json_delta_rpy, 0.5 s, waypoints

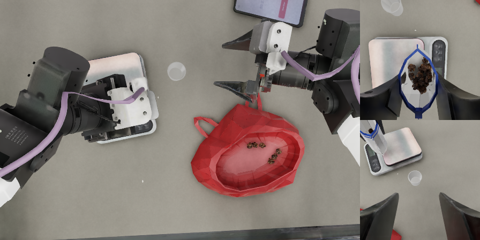R 418 -128 141, 19 92 -35, 98 -20 0, 68. L 335 64 102, 16 -63 -76, -97 -23 -2, 46. Camera 302 0 706, 2 -9 -100, 2 -100 9

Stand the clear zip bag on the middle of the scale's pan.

{"right": {"position": {"x": 0.2, "y": -0.1, "z": 0.0}, "rotation": {"roll": -0.1, "pitch": 0.0, "yaw": 0.0}}, "left": {"position": {"x": 52.3, "y": 15.3, "z": -5.6}, "rotation": {"roll": 0.1, "pitch": 0.7, "yaw": -0.8}, "grip": 0.43}}
